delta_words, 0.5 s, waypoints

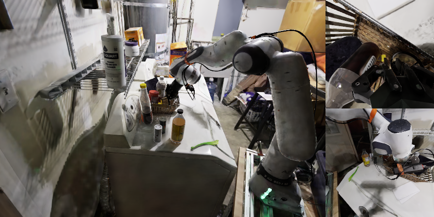R 58 560 1036, -46 88 11, 38 31 -87, 24. Camera 621, 3 53 85, 100 -6 0

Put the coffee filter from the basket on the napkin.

R right 4 up 20 tipaway 0 close 24
